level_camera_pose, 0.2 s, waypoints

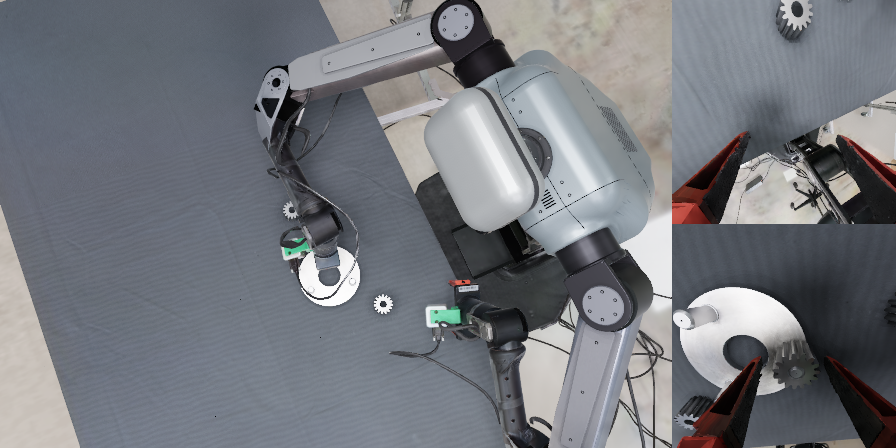R -14 1376 291, 0 100 0, -20 0 98, 62. L 257 1331 164, -21 93 29, -6 -31 95, 90. Camera 1406, 0 97 25, 100 -1 0
R496844323500600500480500598062 L564833291479593529494469595090

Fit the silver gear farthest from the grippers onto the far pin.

R496839323500600500479500598062
